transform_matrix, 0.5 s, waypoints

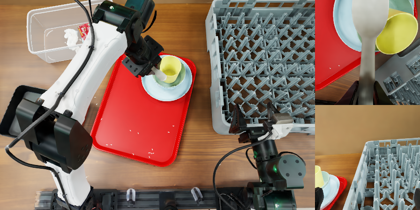R 244 -239 193, 100 8 -5, 8 -99 -11, 94. L 366 33 189, 1 -35 -94, 66 -70 27, 15. Camera 61 27 789, 31 0 -95, -1 -100 0
right matrix: 0.055 0.077 0.995 0.244 -0.106 -0.991 0.083 -0.239 0.993 -0.110 -0.047 0.193; gripper: 0.094
left matrix: 0.753 0.658 0.012 0.366 0.620 -0.702 -0.350 0.033 -0.222 0.271 -0.937 0.189; gripper: 0.015

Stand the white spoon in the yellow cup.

right matrix: 0.054 0.077 0.996 0.244 -0.106 -0.991 0.083 -0.239 0.993 -0.110 -0.045 0.193; gripper: 0.095
left matrix: 0.429 0.889 -0.161 0.386 0.606 -0.415 -0.678 -0.014 -0.670 0.193 -0.717 0.236; gripper: 0.009
